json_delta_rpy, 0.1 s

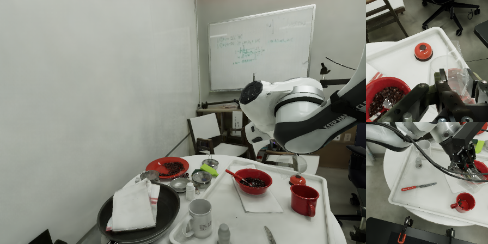R 409 -130 254, -28 -67 -69, -90 43 -6, 25. Camera 392 564 534, 56 -79 -25, -83 -56 -7

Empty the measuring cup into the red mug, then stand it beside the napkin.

{"arm": {"position": {"x": 10.4, "y": 1.7, "z": -7.5}, "rotation": {"roll": 3.7, "pitch": -1.8, "yaw": -0.4}, "grip": 0.00}}
